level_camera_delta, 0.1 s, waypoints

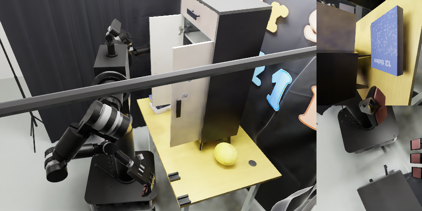R -142 1304 933, 28 65 71, 12 71 -69, 94, tips -32 88 163, 13 187 208, 9 213 185, 11 232 154. L 75 1299 2095, 85 52 2, 44 -74 52, 117, tips -32 -92 164, 54 -218 212, 49 -243 185, 48 -261 153. Base. Camera 1475, 0 62 79, 100 0 0

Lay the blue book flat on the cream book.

R500500500500500499500t499500500i500500500m500500500r500500500 L503513497501502500460t505497497i439540474m436543475r438543478 B500500500
